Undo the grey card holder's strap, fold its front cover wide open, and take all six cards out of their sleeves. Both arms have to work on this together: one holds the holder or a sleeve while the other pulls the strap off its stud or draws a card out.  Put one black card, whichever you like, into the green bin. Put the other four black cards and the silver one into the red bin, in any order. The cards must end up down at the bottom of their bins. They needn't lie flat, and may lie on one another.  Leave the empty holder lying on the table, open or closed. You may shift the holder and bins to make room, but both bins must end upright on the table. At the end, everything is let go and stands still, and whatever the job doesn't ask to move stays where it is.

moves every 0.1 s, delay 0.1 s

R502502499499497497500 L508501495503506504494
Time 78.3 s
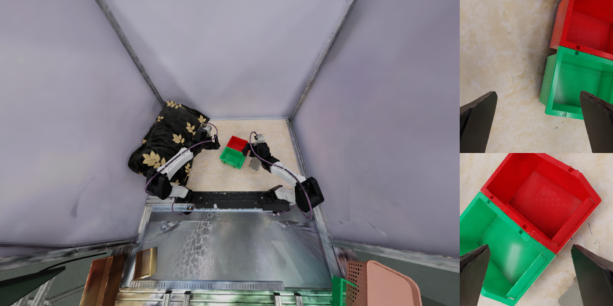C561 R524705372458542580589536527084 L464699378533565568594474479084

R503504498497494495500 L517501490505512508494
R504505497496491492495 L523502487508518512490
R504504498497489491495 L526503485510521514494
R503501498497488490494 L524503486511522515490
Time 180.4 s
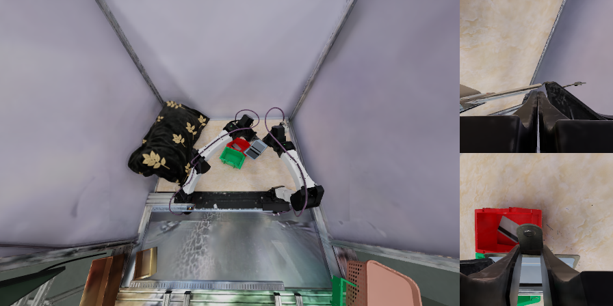C561 R553684379499562579579549463020 L540681379557571542561430536000

hold
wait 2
L499501500
L499503500
L498505500
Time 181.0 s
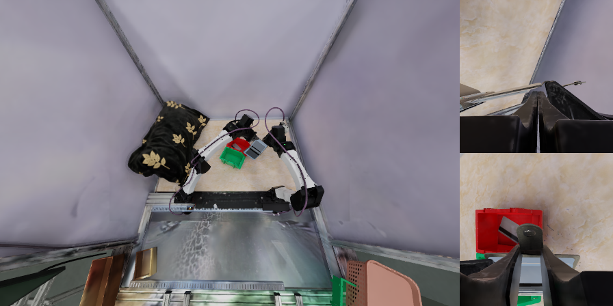C561 R553683379499561579579549463020 L540681379557571541561429536000

L497505499
L497505498
L497502498
L496503497
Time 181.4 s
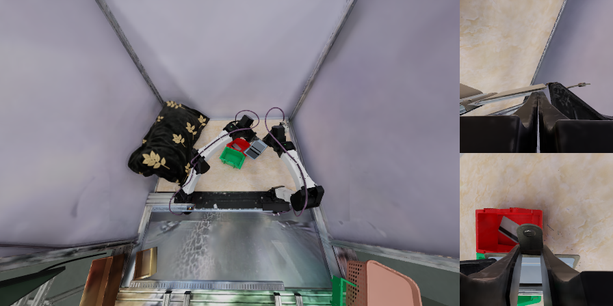C561 R553683378498561579579549464020 L540682378557571541561430536000

L496504497
L496506497
L496507497
L497506498
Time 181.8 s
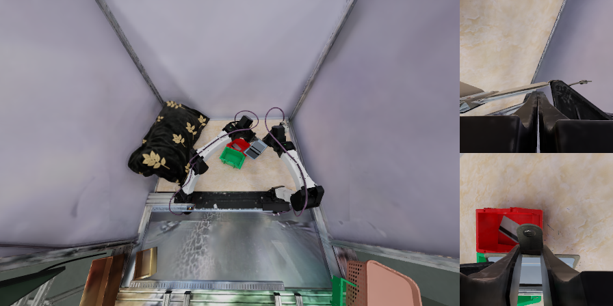C561 R553683378498561579579549464020 L539682377558571541561429536000

L498504499
L498503500
L498503500
L498503500
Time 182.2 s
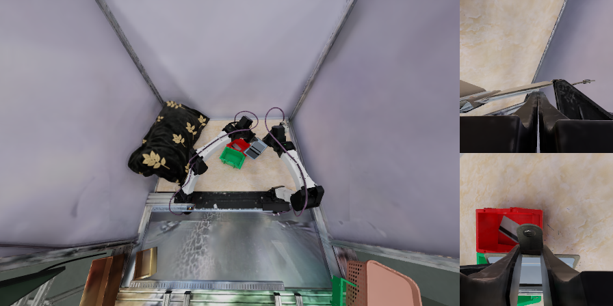C561 R553683378498561579579549464020 L539683377558571541561429536000

L499503500
L499502501
hold
hold
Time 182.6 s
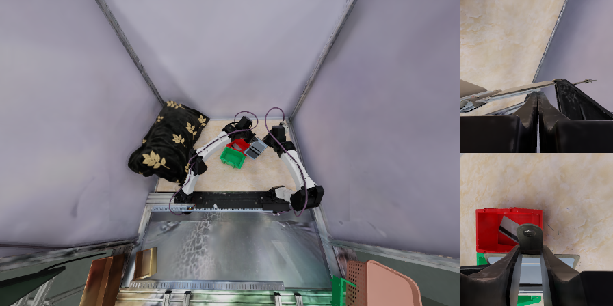C561 R553683378498561579579549464020 L539683377558571541561429536000

L503497500
L506494501
L509491503
L511495507
L506515506497499505500
L501532503494499508500
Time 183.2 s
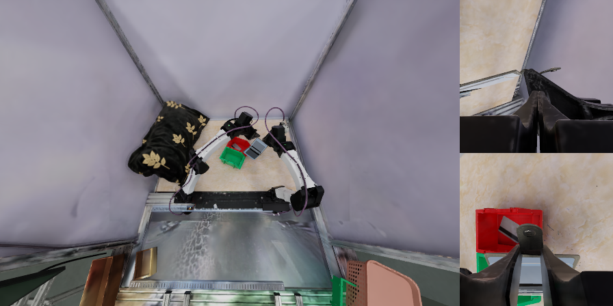C561 R553683378498561579579549464020 L542671379563563545555423531000

L496538500493499509500
L496534500494499507500
L496530500495499506500
L496522500497499504500
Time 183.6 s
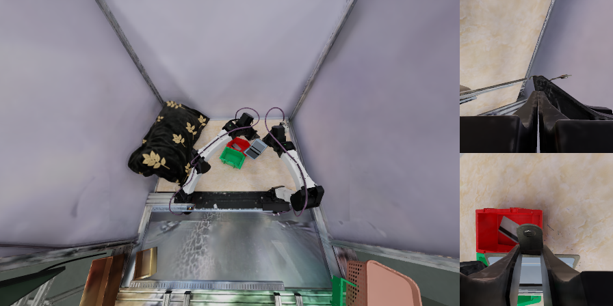C561 R553683379498561579579549464020 L541681378558571541561429536000

L498507500
L497501500
L497501499
L496502499
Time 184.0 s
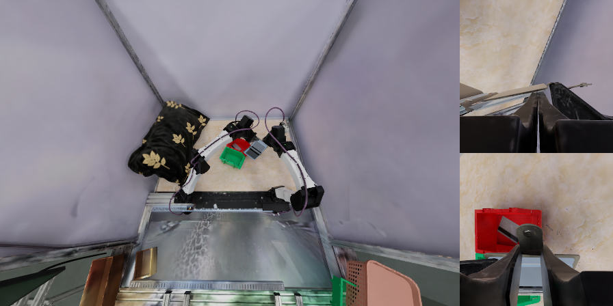C561 R553683378499562579579548463020 L540683378558571540561430536000

L497502499
L496502499
L497501499
L496502498
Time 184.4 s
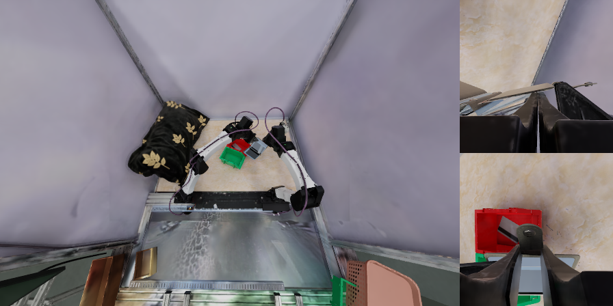C561 R553683378499562579579548463020 L540684377558570541561429536000

L496502498
L497503499
L497503500
L498504500
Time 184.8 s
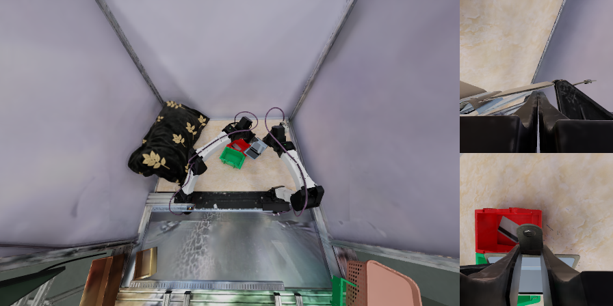C561 R553683378499562579579549463020 L539683377559570541560428535000

L498504500
L498504500
L498504500
L498504500
L498503500
L497503500
L498503500
L498503500
L498503500
L497504499
L497504498
L496505497
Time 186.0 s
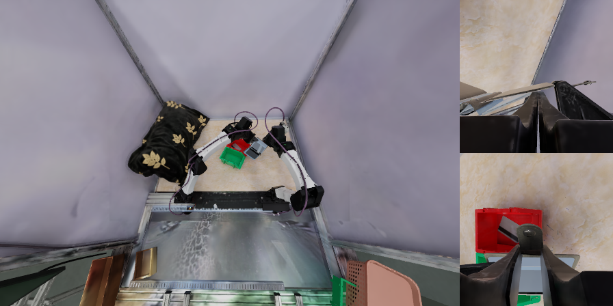C561 R553683378498562579579549464020 L539683377558570542560429535000

L496506497
L496507497
R502500500 L497507496
R502500500 L497508496
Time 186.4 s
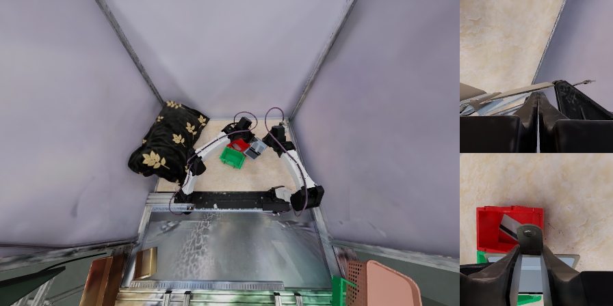C561 R552683378497562579580549465020 L538683377558569542560428535000

R502500500 L496509495
R502500500 L497509496
R502500501 L497509496
R503499501 L498509497498500502500
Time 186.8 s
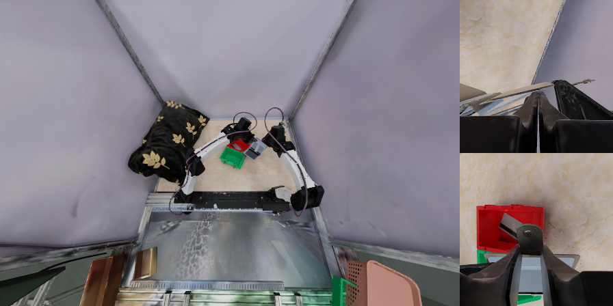C561 R552683378497562579580549465020 L538683377559569543560428535000

R503499501 L498509497498500502500
R503499501 L498509497498500502500
R502499501 L497509497497500502500
R502499501 L497509497497500502500
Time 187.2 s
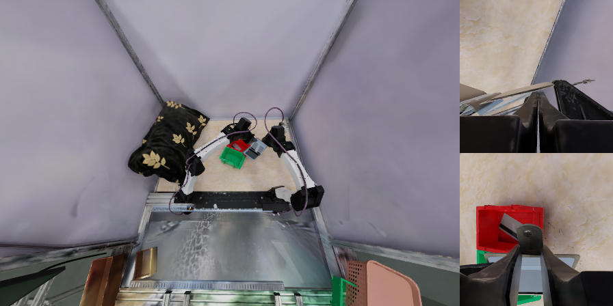C561 R552683378497562579580549465020 L538683377559568543559427535000

R502499501 L497508497497500503500
R502499501 L498508496498501503500
R502499501 L498508496498501503500
R502499501 L497508497498501503500
R502499501 L497507498498501502500
R502499501 L498506498
R502499501 L499506497
R502499501 L499506497
R501499501 L499506498
R501499501 L499506498
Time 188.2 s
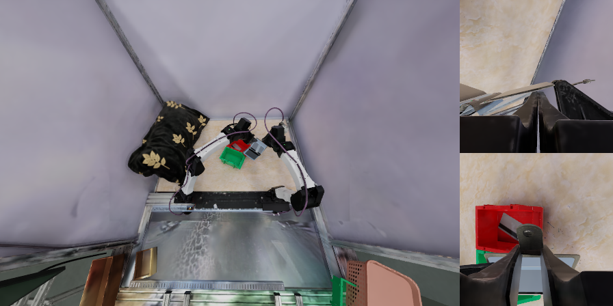C561 R552684378497562578580548464020 L538684376559569543559427535000

R501498502 L499505498
R501498502 L499505498
R501498502 L499504499
R501498502 L499504499
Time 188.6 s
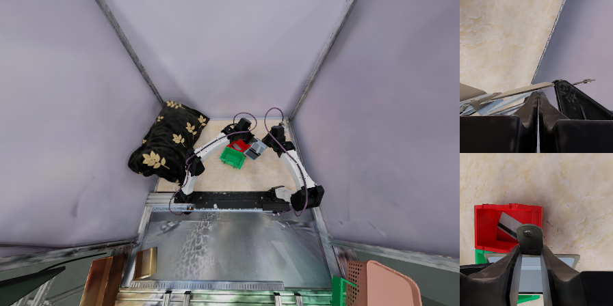C561 R552684377497563578580548464020 L538684376559569542560428535000

R501497502 L499504499
R501497502 L499504499
R501497502 L499503499
R501497502 L499503499
R501497502 L499503499
R501497502 L499503499
R501497502 L499503499
R501497502 L499502499
R501496502 L499502500
R500496503 L499502500
R500496502 L499502500
R500496502 L499502500
R501496502 L499502499
R501497502 L499502500
R500496502 L500501500
R500497502 L501500501
R501496502 L502499502
R500497502 L503498503
R498499499 L506496506
R486511489492492502490 L517478516506498493500
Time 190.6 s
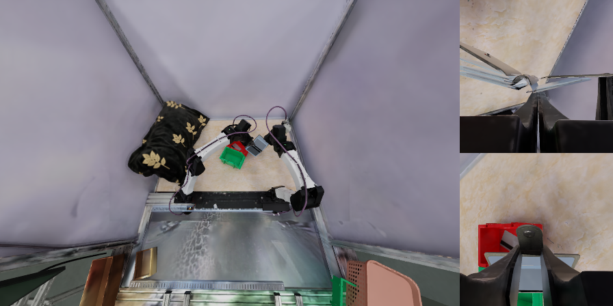C561 R557678383506553584577551462020 L533693371550580533569441541000

R483520484488490502490 L523461521511497487500
R483525484487490501490 L526450523513497483500
R485526484487491501490 L526450523514497482500
R486526484487492501490 L527451525514497482500
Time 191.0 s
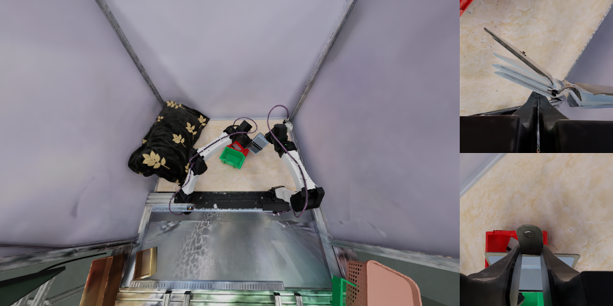C561 R556677382505553585577552463020 L532695370545584530572446542000

R489524485487493501490 L529451526515497481500
R491522486489494501490 L530450528515496480500
R494517488491495500490 L531452528515496480500
R497510491495497500490 L530452529515496480500
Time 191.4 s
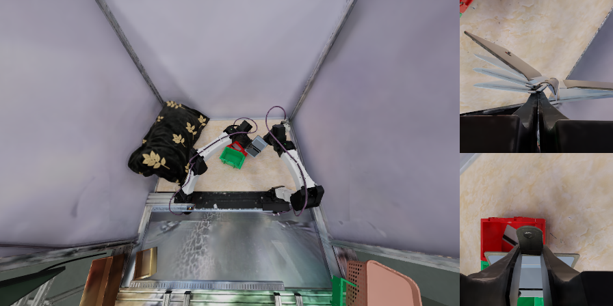C561 R553682380499560580579550463020 L532695369545584529573446542000

R500506495497499499490 L530454528515496480500
R503502498 L528459524513497481500
R504500500 L524468521511497484500
R504498502 L519473518510498487500
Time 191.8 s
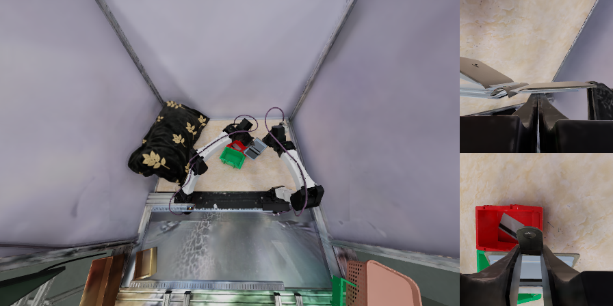C561 R552684378497563578579549464020 L535689373551579535568439540000

R504498503 L516476515509499489500
R504498503 L513480512508500491500
R503498503 L511483510506500493500
R503498502 L508487507505500494500
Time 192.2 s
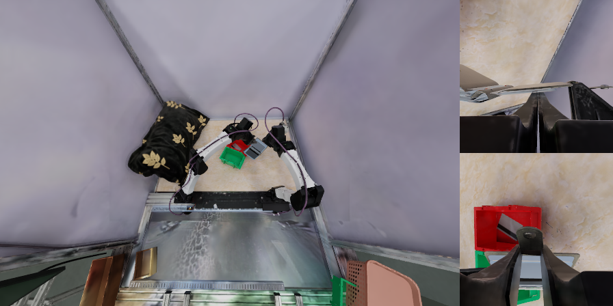C561 R553684378498563578580548463020 L538686375555574539564433538000

R502498502 L505490505504500496500
R502498502 L502497501
R502498502 L499501498
R502498502 L498504496
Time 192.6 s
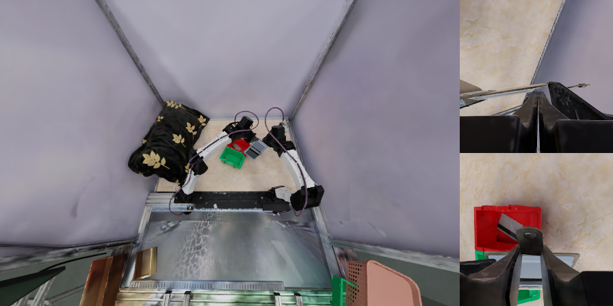C561 R553684378498563578580548463020 L540682378558569543560428535000

R502498502 L497504496
R501498502 L497503496
R501498502 L497502496
R501497502 L497502496
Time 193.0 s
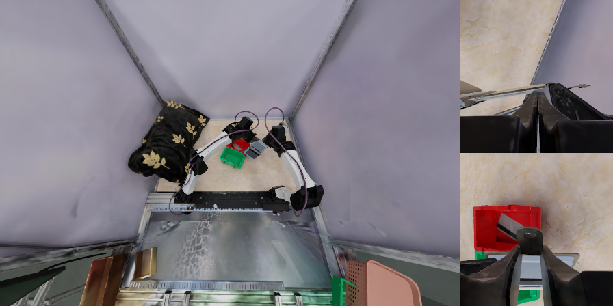C561 R553684378498563578580548463020 L540683378558570543560428535000

R501497502 L497502496
R501497502 L498502497
L498500497
L499498498
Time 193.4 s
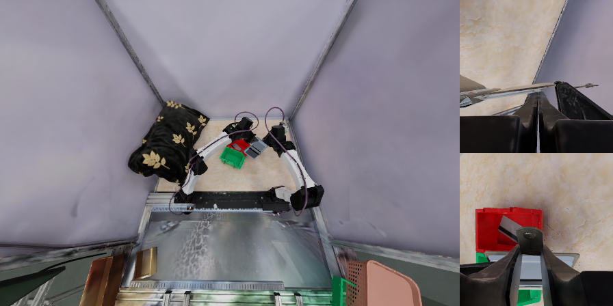C561 R553683379498561579580549464020 L539684377557571542561430536000

L500497499
L500496499
L501496500
L501495500
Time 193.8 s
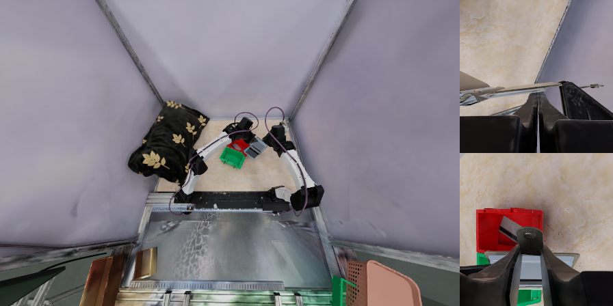C561 R553683379498561579579549464020 L539684377556572541562430537000

L501495500
L501495500
L501496500
L501496500
L501496500
L501497501
L501498501
hold
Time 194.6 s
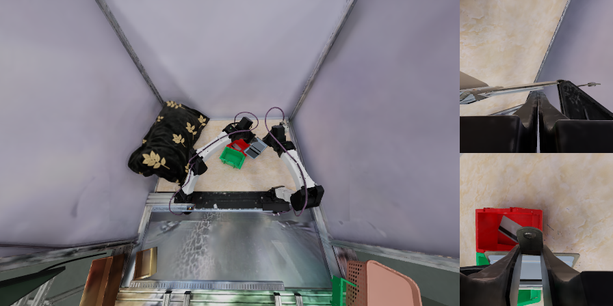C561 R553683378498562579580548464020 L539684377557571541561430536000

hold
hold
hold
hold
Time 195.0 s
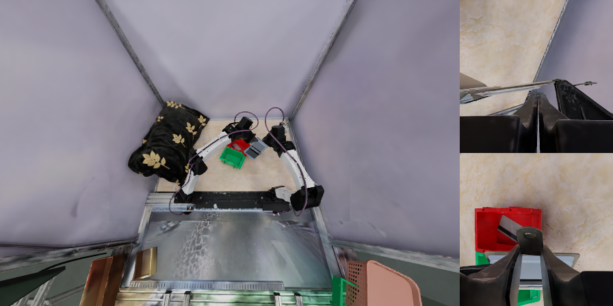C561 R553683378498562578580548464020 L539683377557571542561429536000

hold
L501502500
L498497499
L495491498
L485484500
L477479501
R500494492505503498490 L469480499502504500514
R499488484510506496490 L465481497505506498506
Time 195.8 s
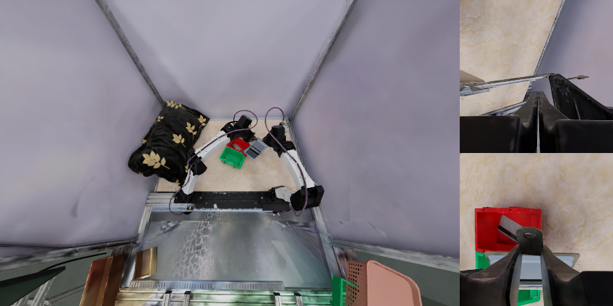C561 R553683378499562579580548463020 L536678377558570543560428535001

R500485478514509494490 L465489489510512496507
R499485477516510493490 L471496485514516494500
R502488486517512493490 L478500485518519491506
R503492493517512492490 L483500487521521489505
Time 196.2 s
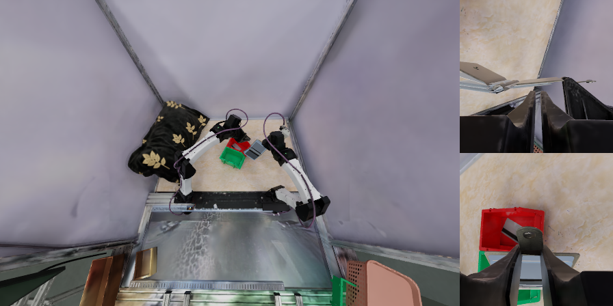C561 R551677369505549587581549468020 L523675372564565541562425523006

R502494500517511492490 L484500488523522489507
R500493503517510491490 L484497488524522488500
R498491506518508491490 L483495487524523488507
R497490506519507490490 L482495485524523488505
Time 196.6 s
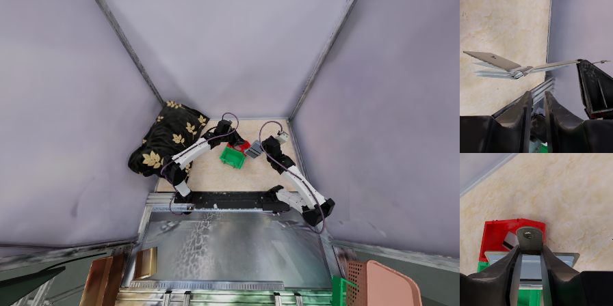C561 R549676368513534593583547471020 L515676367576552539557418498014

R498490506519507490490 L483496485523522488508
R499489505517507491490 L486499485521521489505
R499488505515506493490 L489500486518518491500
R498487504516506493490 L495501491512514494500
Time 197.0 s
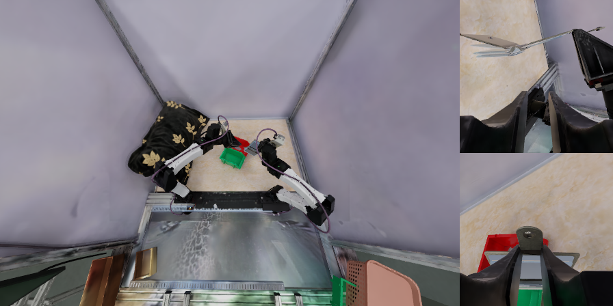C561 R547674368517518597587544476020 L508675363587537533547416473021

R496489502517505492490 L499502494508509496500
R497493501513504493490 L501503497504506498500
R497491501513504493490 L501507498502504499500
R497489501513504493490 L500509499
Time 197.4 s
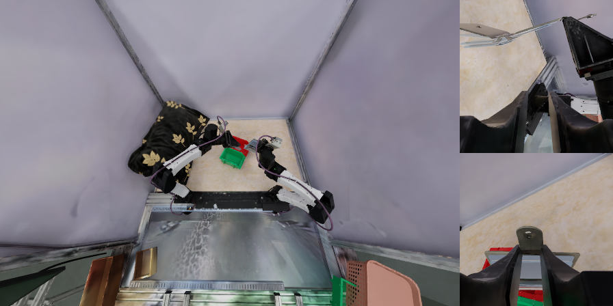C561 R546672369520504598589542480020 L508673361590533530542417465021

R495494501511503493490 L500509499
R493496501511502492490 L499509500
R493494500512502492490 L500507501
R493495500512502493490 L500504501
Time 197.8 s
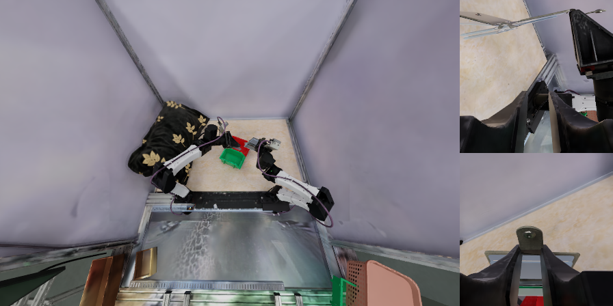C561 R544670369523492597590539482020 L508674361590532529541417463021

R494496499508501494490 L501503501
R497496499506501497490 L501504501
R499497498504500498490 L500504501
R497502499 L500504501
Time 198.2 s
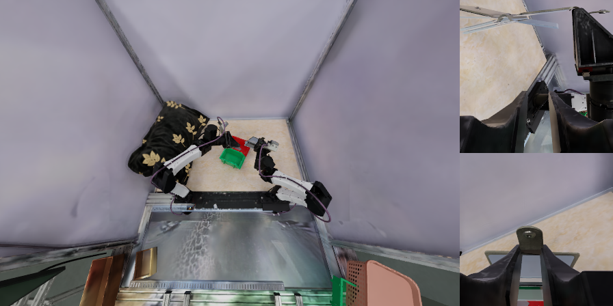C561 R544667369525484595591539482020 L508674361591531529540417463021

R495508500499498496490 L500504501
R495509501498498496490 L500504501
R496507501498498497490 L500504501
R497504501 L500503500
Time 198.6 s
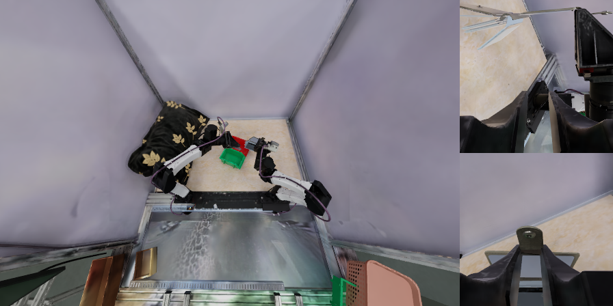C561 R544668368525483595591537482020 L508675361591532528541417463021

R497503501 L500502500
R497502501
R497502501
R498502501
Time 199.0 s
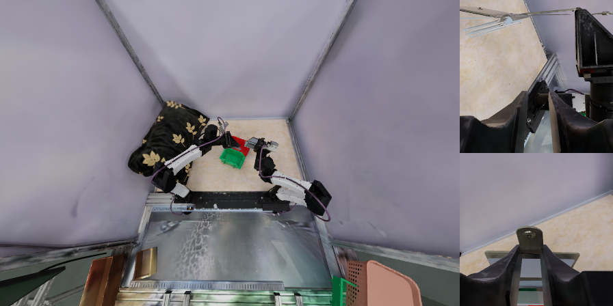C561 R543669368524484596592536483020 L508675361590532528541416463021

hold
hold
hold
hold
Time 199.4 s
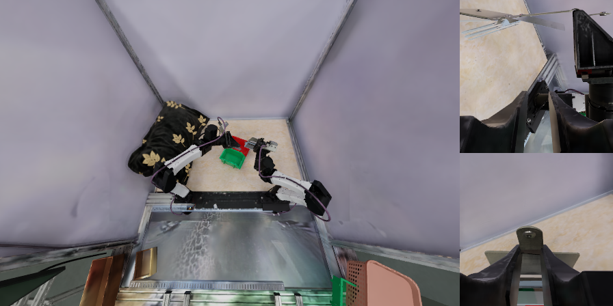C561 R543669369523484596593534484020 L508675361590532528541416463021

hold
hold
hold
hold
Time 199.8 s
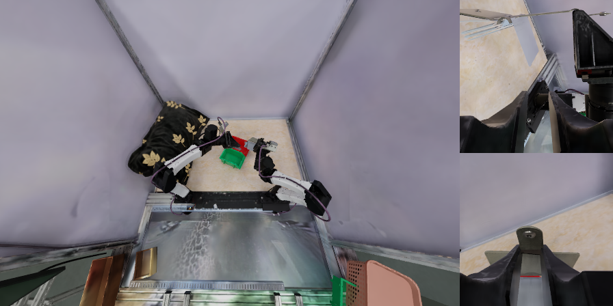C561 R543669369523484596592535484020 L508675361590532528541416463021

hold
hold
hold
hold
